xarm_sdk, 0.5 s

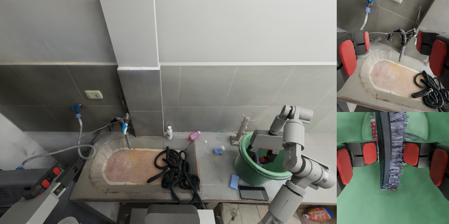R 442 -580 133, -12 -4 -99, -15 -99 5, 19. L 255 507 432, 93 2 -36, 13 -95 29, 106. Camera -46 2 1109, 70 3 -71, 2 -100 -2
right.set_servo_cartesian([441.7, -580.0, 133.3, 176.9, 6.2, -9.2])
right.set_gripper_position(156)
left.set_servo_cartesian([254.6, 507.1, 431.9, 140.7, -62.5, 44.0])
left.set_gripper_position(850)

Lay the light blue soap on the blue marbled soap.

right.set_servo_cartesian([442.7, -578.6, 133.7, 176.9, 6.2, -9.3])
right.set_gripper_position(850)
left.set_servo_cartesian([255.5, 505.2, 431.1, 141.0, -62.5, 43.7])
